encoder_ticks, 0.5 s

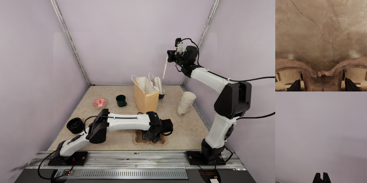R joints 14 104 99 15 -8 1, 552 -239 457, 92 37 15, 37 -93 0, 6. L joints -80 146 132 -74 -11 -78, 115 -87 34, 18 0 -98, -4 -100 0, 63. Camera -155 -4 663, 77 0 -64, 0 -100 0
2207,3230,3169,2216,1959,2059,6,1136,3707,3545,1211,1926,1160,63

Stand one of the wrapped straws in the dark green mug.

2207,3230,3169,2216,1959,2059,5,1133,3674,3645,1081,1909,1170,64
